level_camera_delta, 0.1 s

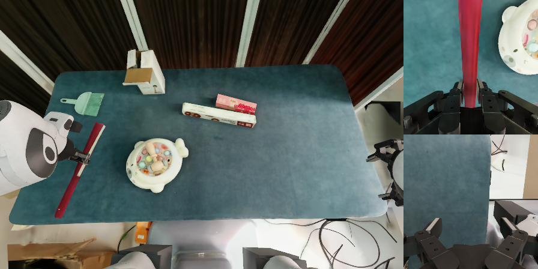R 437 557 121, 0 100 0, 3 0 -100, 85. L -419 695 215, 1 100 1, 97 -1 -22, 19. Camera 871, -2 92 40, 100 2 0

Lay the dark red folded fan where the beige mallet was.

R500500500 L445521504499486501482
